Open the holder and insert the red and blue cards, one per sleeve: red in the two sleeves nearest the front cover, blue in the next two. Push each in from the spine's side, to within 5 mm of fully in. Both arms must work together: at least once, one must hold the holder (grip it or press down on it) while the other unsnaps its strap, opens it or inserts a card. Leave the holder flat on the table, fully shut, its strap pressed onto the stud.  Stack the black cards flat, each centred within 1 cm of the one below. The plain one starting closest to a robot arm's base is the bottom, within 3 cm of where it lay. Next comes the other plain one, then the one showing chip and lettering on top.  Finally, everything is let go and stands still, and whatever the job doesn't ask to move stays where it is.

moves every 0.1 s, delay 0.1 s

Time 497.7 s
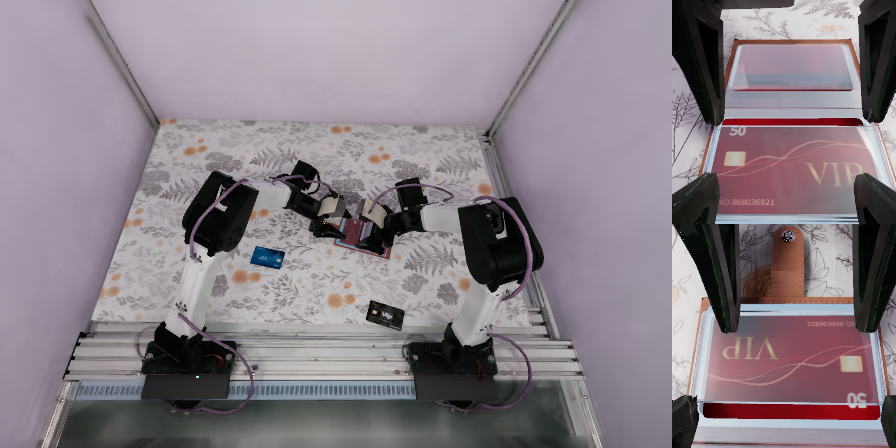C561 R525708358430570516525503597089 L514709358585547475472500404066

R501506499 L498505499
R501506498 L498504499
R501505498 L498504499
R501505498 L498504498
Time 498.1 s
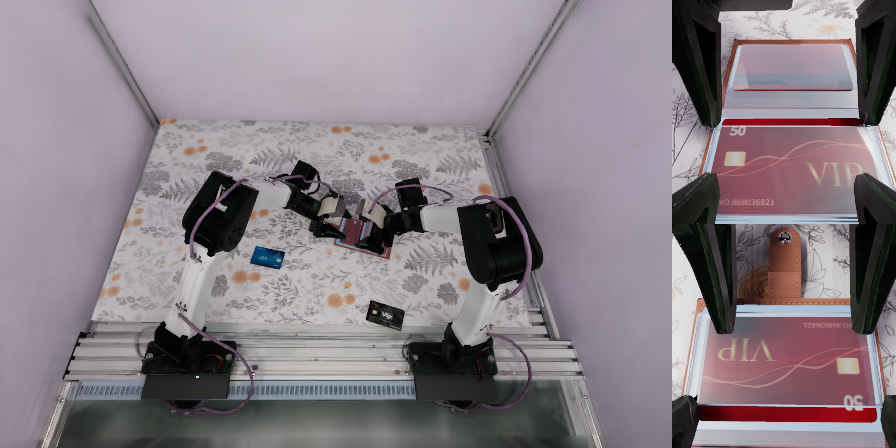C561 R525708359430569517525502597089 L514709358585547475472500404066

R501505498 L499504498
R501505498 L499504498
R501505498 L498504499
R501505498 L498504499
R501504498 L498504499
R501504498 L499504498
R501504498 L498504499
R501504498 L498504499
R501504498 L498504499
R501504498 L499504498
R501504498 L499504499
R501504498 L498504499
R501504497 L498504499
R501504498 L498504499
R501504498499501500495 L499504499
R501504497499501500495 L498504499
R502504497499501499495 L498504499
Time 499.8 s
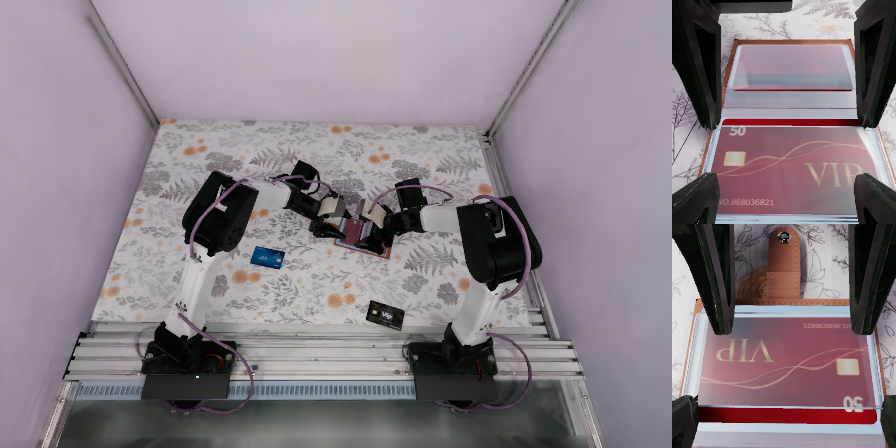C561 R525708359430569517526502597088 L514709358585547475472500404066

R501504497499500499508 L498504499
R502504497 L499504499
R502504497 L499504499
R501504497 L498504499
